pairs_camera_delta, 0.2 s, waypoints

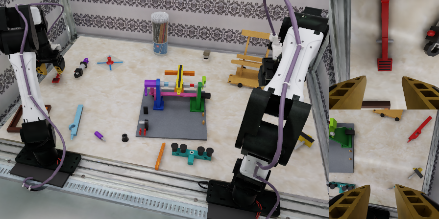R 305 -71 793, 3 35 94, 100 3 -4, 35. L -460 -153 1154, 4 73 68, 100 -4 -2, 51. Camera 755, -1 -71 -70

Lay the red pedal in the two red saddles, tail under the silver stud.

R: grip=+1 | L: position x=+2 y=+4 z=+3 rotation rx=-0.1 ry=-0.2 rz=+0.3 grip=+1
